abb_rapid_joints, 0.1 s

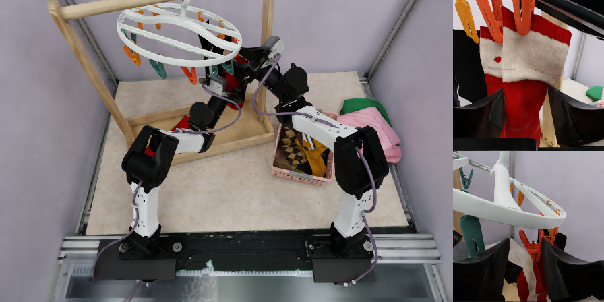R joints 27 108 80 55 -25 6, 473 19 386, 53 75 40, 79 -61 9, 50. L joints -30 117 65 76 4 -2, 496 10 270, 76 -51 40, -56 -83 0, 63. Camera -158 16 955, 48 4 -88, 0 -100 -4
T_ROB_R: MoveAbsJ [27.2,108.2,80.4,54.7,-25.4,5.7], vmax, fine, tool0;
T_ROB_R: g_MoveTo 50.0;
T_ROB_L: MoveAbsJ [-30.0,116.8,64.9,76.0,4.1,-1.6], vmax, fine, tool0;
T_ROB_L: g_MoveTo 62.5;

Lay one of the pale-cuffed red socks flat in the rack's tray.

T_ROB_R: g_MoveTo 50.4;
T_ROB_L: MoveAbsJ [-30.1,116.9,65.0,76.5,4.1,-1.7], vmax, fine, tool0;
T_ROB_L: g_MoveTo 49.1;
